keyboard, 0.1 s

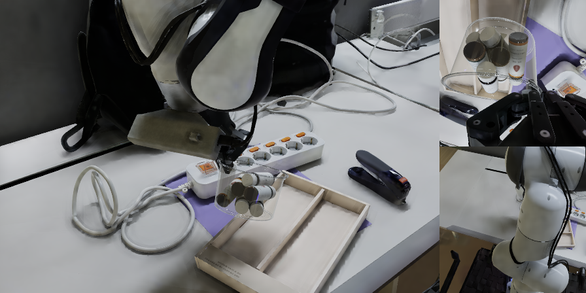R 10 417 586, 26 94 23, -86 12 49, 6. Camera 544, 0 55 84, 100 0 0

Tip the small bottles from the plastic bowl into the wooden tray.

> d5 w3 k1 e1 j1 x6
